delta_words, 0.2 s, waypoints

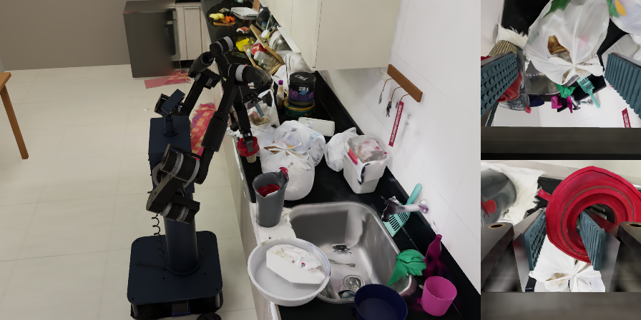R 34 949 1491, 21 97 11, -27 -5 96, 32. L 63 925 1657, 49 77 -41, 78 -18 60, 78. Base. Head -24 33. Camera 1433, 0 56 83, 100 0 0

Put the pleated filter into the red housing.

R left 1 up 23 near 18 tipaway 2 cw 6 close 20 L right 37 down 2 away 46 tipnear 1 ccw 7 tipleft 1 open 1 B500500500
